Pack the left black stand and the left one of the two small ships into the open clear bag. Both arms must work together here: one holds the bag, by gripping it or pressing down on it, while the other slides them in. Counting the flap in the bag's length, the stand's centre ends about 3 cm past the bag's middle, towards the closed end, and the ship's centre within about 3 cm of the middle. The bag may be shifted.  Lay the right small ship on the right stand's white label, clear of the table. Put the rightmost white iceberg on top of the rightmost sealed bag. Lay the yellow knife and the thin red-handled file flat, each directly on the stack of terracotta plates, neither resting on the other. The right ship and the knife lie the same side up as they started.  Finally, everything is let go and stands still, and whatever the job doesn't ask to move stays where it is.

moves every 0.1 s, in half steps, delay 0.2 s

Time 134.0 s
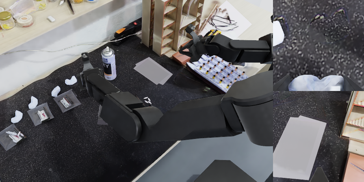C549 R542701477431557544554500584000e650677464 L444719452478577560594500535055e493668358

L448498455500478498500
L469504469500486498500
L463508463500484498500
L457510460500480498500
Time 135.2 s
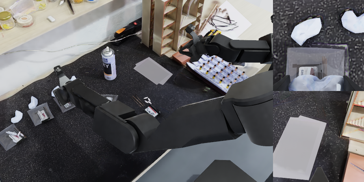C549 R542701477431557544554500584000e650677464 L424722435461576551580500561055e490667351

L499512506
L501516508
L505514511
L507506515
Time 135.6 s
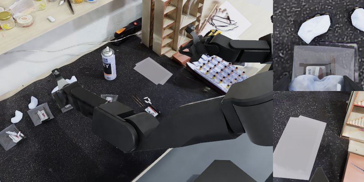C549 R542701477431557544554500584000e650677464 L422724433460576550578500562055e490667352

L509502515
L507500515
L507498515
L507500515
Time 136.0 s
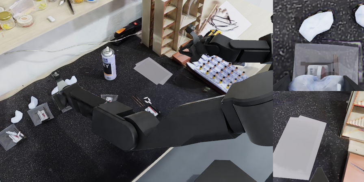C549 R542701477431557544554500584000e650677464 L422725433460577550578500562055e490666353

L507498515
L507500513
L505500507
hold
hold
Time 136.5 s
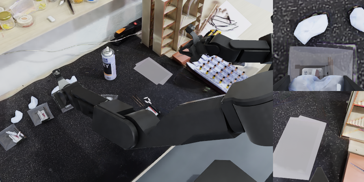C549 R542701477431557544554500584000e650677464 L423725435461577551579499562055e490666354

hold
L498500500500500500522
L498500500500500500522
L500500498500500500514
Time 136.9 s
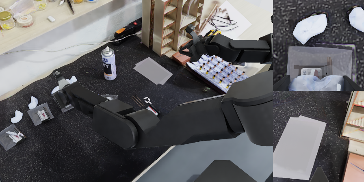C549 R542701477431557544554500584000e650677464 L423725435461577551579499562062e490666354

hold
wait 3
L505470492
L509438489
L525416470506502505500
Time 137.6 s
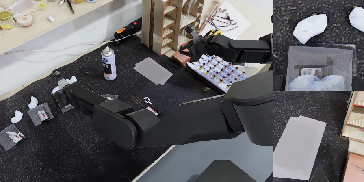C549 R542701477431557544554500584000e650677464 L424724435462578549579500562075e491668351

L535416443506500505500
L535440449505500507500
L522460474505502507500
L515470489
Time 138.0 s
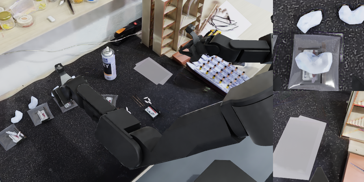C549 R542701477431557544554500584000e650677464 L430712427461578549578500562075e493673341

L507476485
L504490476
L504498474
L506494480
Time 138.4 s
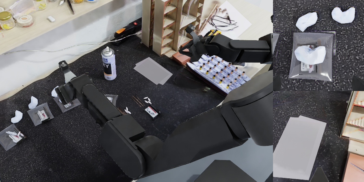C549 R542701477431557544554500584000e650677464 L433707427461576551580500561075e495675337

L506490480
L504490482
L499494484
L495498488
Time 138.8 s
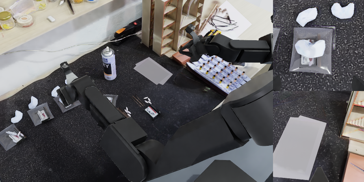C549 R542701477431557544554500584000e650677464 L435706425461576551580500561075e496676334

L495500488
L495500488
L495500488
L497502490
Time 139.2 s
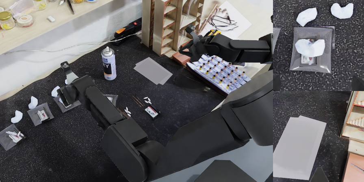C549 R542701477431557544554500584000e650677464 L435706424461576552580500561075e496677334

L498502496
hold
hold
hold
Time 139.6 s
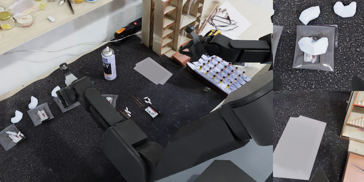C549 R542701477431557544554500584000e650677464 L435706423460576551579500561075e496677333

R500500500500500500540
R500500500500500500540
R500500500500500500540
R500500500500500500539
R500500500500500500526
R500500500500500500511
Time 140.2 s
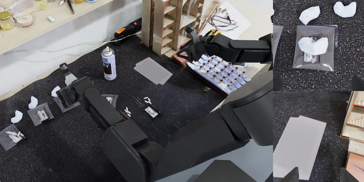C549 R542701477431557544554500584058e650677464 L435706423460576551579500561075e496677333

hold
hold
hold
hold
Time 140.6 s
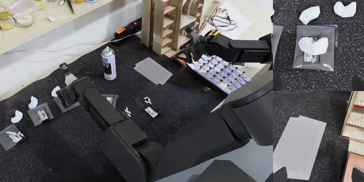C549 R542701477431557544554500584069e650677464 L435706423460576551579500561075e496677333

hold
hold
hold
hold
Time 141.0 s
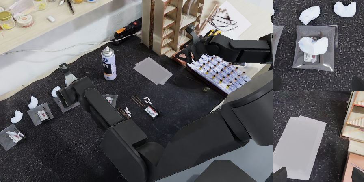C549 R542701477431557544554500584069e650677464 L435706423460576551579500561075e496677333

hold
hold
hold
hold
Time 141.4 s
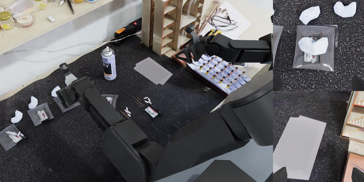C549 R542701477431557544554500584069e650677464 L435706423460576551579500561075e496677333

hold
hold
hold
hold
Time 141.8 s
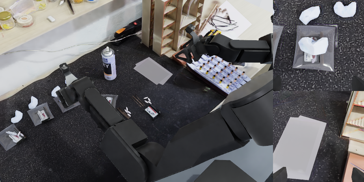C549 R542701477431557544554500584069e650677464 L435706423460576551579500561075e496677333

done
